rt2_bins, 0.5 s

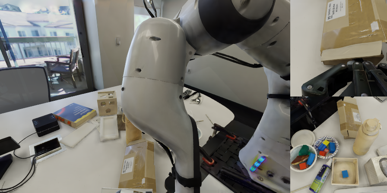R 252 381 70, 59 -51 -62, -66 -75 -1, 0. Camera 22 541 631, 67 -59 -46, -65 -76 2

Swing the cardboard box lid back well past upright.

0 153 160 158 128 128 127 254
